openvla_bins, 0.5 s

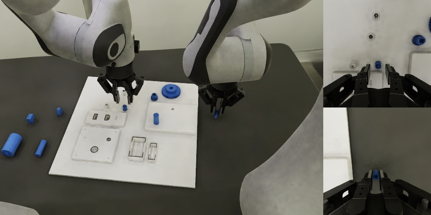R 165 3 885, 0 68 74, 99 8 -8, 11. L -115 -29 902, 0 67 74, 99 8 -7, 29. Camera 702, 0 -67 -74

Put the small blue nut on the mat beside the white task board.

128 128 128 128 128 128 0 128 128 128 128 128 128 87
